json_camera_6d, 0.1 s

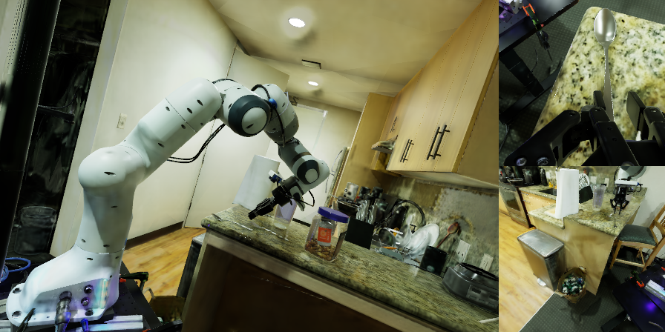R 9 195 1054, -83 56 4, -1 -7 100, 28. Camera 330, 29 -95 -8
{"arm": {"position": [0.009, 0.195, 1.054], "rotation": [-0.563, -0.824, -0.064, -0.007, -0.073, 0.997], "gripper": 0.028}}

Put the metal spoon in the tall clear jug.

{"arm": {"position": [-0.003, 0.220, 1.057], "rotation": [-0.576, -0.814, -0.072, -0.004, -0.085, 0.996], "gripper": 0.029}}
